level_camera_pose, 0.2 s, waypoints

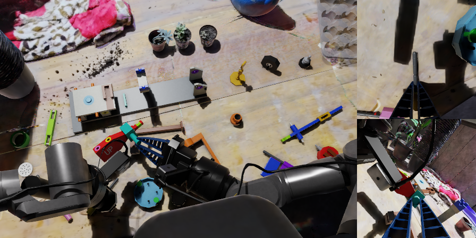R -94 730 175, -87 13 47, 31 -59 74, 13. L -206 826 50, 0 100 -1, 80 0 -60, 6. Camera 841, 0 95 31, 100 0 0
R476683294413513547531441574013 L449706263500600499580500440006

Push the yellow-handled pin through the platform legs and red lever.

R476683294413513547531441574000 L449706263500600499580500439000
